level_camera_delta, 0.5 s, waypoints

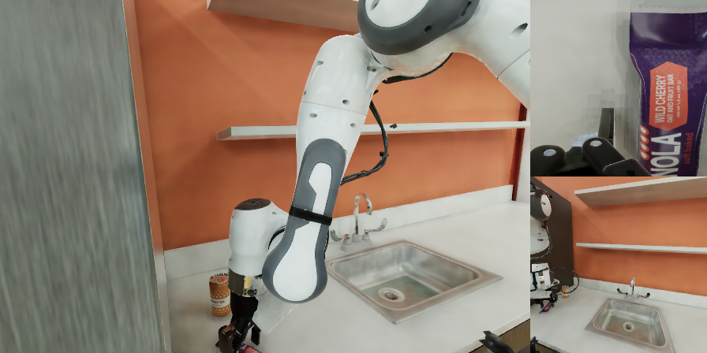R -64 462 504, -10 99 8, -62 0 -79, 66. Camera 590, -1 15 99, 100 4 0

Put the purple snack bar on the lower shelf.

R498499500500500501434
